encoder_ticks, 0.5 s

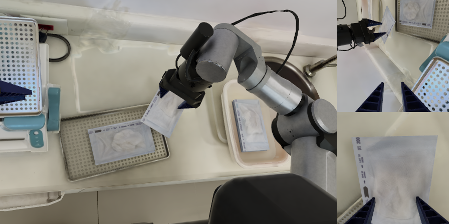R joints -85 -42 60 -83 -87 94 2, 403 -90 77, 0 0 -100, -54 -84 0, 59. L joints -19 66 25 -89 122 99 -117, 352 287 243, 15 -85 -51, -9 50 -86, 27. Camera 142 222 852, 26 -35 -90, -9 -94 34
1078,1565,2732,1102,1063,3122,2072,59,1837,2800,2329,1038,3441,3172,712,27

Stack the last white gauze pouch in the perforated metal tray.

1046,1661,2777,922,1089,3084,2857,18,1837,2800,2329,1038,3441,3172,712,28
